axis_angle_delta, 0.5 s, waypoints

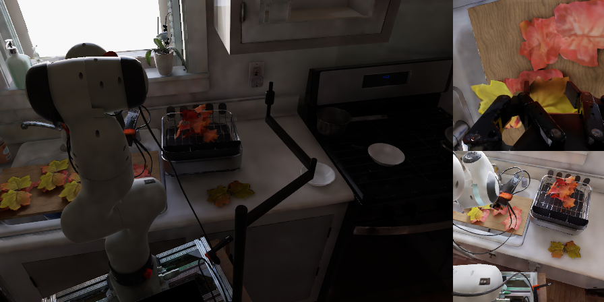R 433 -60 116, 17 -11 -98, -90 39 -20, 55. Camera -635 10 936, 71 -35 -61, -44 -90 1

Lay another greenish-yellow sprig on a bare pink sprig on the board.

position: 1.1 0.6 -4.7; rotation: -0.22 -0.30 0.93 2.6; gripper: 4.4
